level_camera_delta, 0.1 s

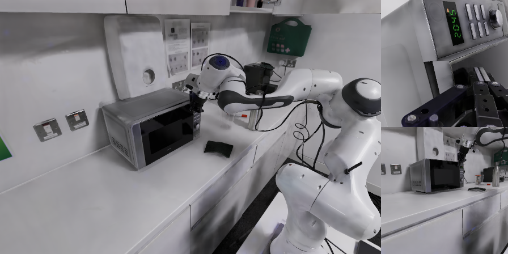R 7 398 860, -28 77 57, 36 63 -69, 0. Camera 626, 0 51 86, 100 0 0

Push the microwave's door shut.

R505490502525498515501
